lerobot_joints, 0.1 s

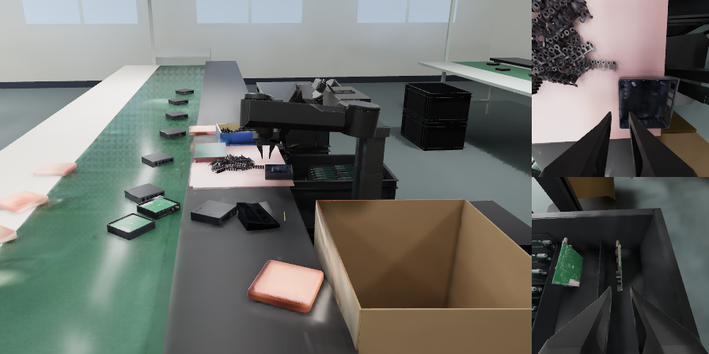R joints -48 78 115 -55 2 25 -70, 163 -565 -153, 5 71 -71, 100 -8 0, 27. L joints 97 -9 -103 114 93 6 -68, 290 -66 84, -1 -15 -99, -99 11 0, 25. Camera 475 1723 650, -10 -93 -34, -99 10 0
{"right_j1.pos": -47.6, "right_j2.pos": 78.3, "right_j3.pos": 114.6, "right_j4.pos": -55.2, "right_j5.pos": 1.7, "right_j6.pos": 25.3, "right_j7.pos": -69.7, "right_grip.pos": 27, "left_j1.pos": 97.2, "left_j2.pos": -9.5, "left_j3.pos": -103.0, "left_j4.pos": 113.6, "left_j5.pos": 93.3, "left_j6.pos": 6.4, "left_j7.pos": -67.8, "left_grip.pos": 25}

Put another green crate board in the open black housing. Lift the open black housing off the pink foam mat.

{"right_j1.pos": -45.6, "right_j2.pos": 76.2, "right_j3.pos": 114.9, "right_j4.pos": -53.9, "right_j5.pos": -0.3, "right_j6.pos": 23.9, "right_j7.pos": -68.8, "right_grip.pos": 28, "left_j1.pos": 96.0, "left_j2.pos": -9.9, "left_j3.pos": -105.3, "left_j4.pos": 113.6, "left_j5.pos": 91.2, "left_j6.pos": 6.2, "left_j7.pos": -66.1, "left_grip.pos": 26}
